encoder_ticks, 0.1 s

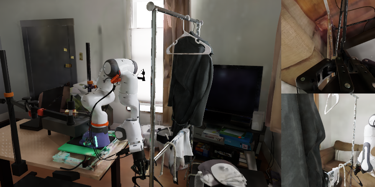R joints -21 31 -6 -155 -4 205 8, 395 -200 271, 28 -16 -95, 51 86 0, 7. Camera 730 -1199 1017, -32 92 -23, 94 33 0
1813,2399,1981,281,2005,4378,2142,7

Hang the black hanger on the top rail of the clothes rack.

1814,2387,1982,273,2004,4365,2143,0
